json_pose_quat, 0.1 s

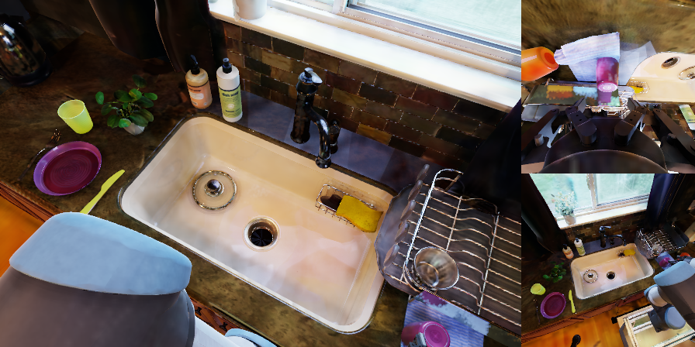R -271 -349 141, 7 -70 -71, 99 10 -1, 85. Camera -18 -148 805, 27 -47 -84, -88 -48 -1
{"arm": {"position": [-0.271, -0.349, 0.141], "rotation": [0.282, 0.618, 0.687, -0.258], "gripper": 0.085}}

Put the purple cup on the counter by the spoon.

{"arm": {"position": [-0.269, -0.360, 0.108], "rotation": [0.283, 0.618, 0.687, -0.257]}}
